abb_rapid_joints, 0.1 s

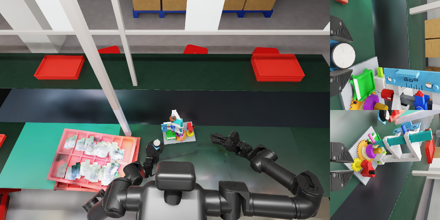R joints -39 -102 71 -124 -68 -6 18, 421 -263 182, 54 65 -53, 77 -64 0, 15. L joints 14 39 -28 -137 43 32 48, 407 112 85, 85 -10 -51, -12 -99 -1, 53. Camera -89 12 1319, 53 3 -85, 3 -100 -2
T_ROB_R: MoveAbsJ [-39.1,-101.7,71.1,-124.1,-67.7,-5.8,18.2], vmax, fine, tool0;
T_ROB_R: g_MoveTo 14.7;
T_ROB_L: MoveAbsJ [13.5,38.6,-28.2,-137.5,43.0,32.0,47.5], vmax, fine, tool0;
T_ROB_L: g_MoveTo 53.3;

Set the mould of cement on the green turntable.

T_ROB_R: g_MoveTo 16.1;
T_ROB_L: MoveAbsJ [11.0,43.2,-27.9,-137.8,45.0,33.3,39.5], vmax, fine, tool0;
T_ROB_L: g_MoveTo 12.2;
